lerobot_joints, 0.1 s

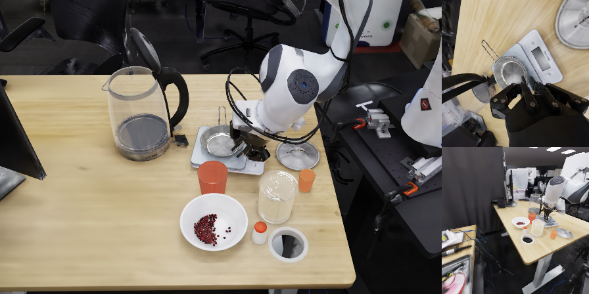R joints -17 27 7 -133 -84 157 42, 513 -110 54, 21 -41 -89, -40 79 -46, 19. Camera 807 597 874, -22 -65 -73, -95 32 0
{"j1.pos": -16.6, "j2.pos": 27.2, "j3.pos": 6.6, "j4.pos": -132.6, "j5.pos": -84.3, "j6.pos": 157.0, "j7.pos": 41.7, "grip.pos": 21}

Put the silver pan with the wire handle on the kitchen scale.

{"j1.pos": -17.1, "j2.pos": 20.1, "j3.pos": 9.0, "j4.pos": -137.3, "j5.pos": -77.7, "j6.pos": 155.9, "j7.pos": 36.1, "grip.pos": 39}
